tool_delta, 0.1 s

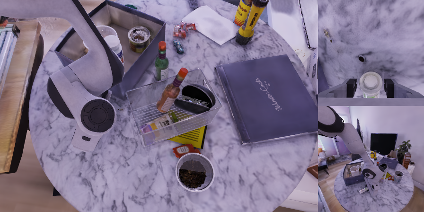R -221 644 278, -34 88 35, -34 23 -91, 43. Camera 670, 0 89 45, 100 0 0

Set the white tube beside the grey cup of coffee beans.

R501500502500500499495
